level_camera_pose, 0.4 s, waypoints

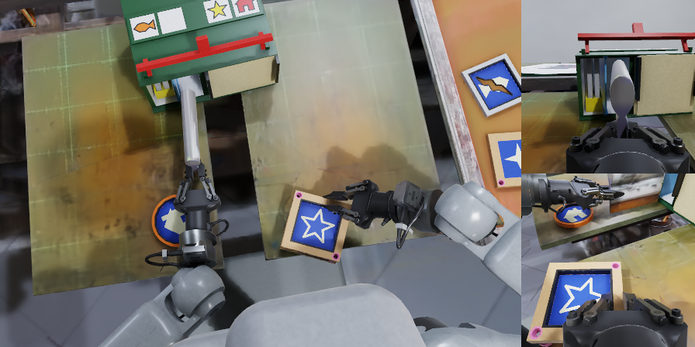R 131 1095 210, -68 71 18, 26 1 97, 18. L -136 1086 302, -9 20 97, 100 0 9, 14. Camera 1153, 0 97 24, 100 0 0
R533774302432571518526501597018 L466771326491520597600500509014

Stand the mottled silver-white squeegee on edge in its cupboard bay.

R533775302432571518526501596000 L466771326491520597600500509000
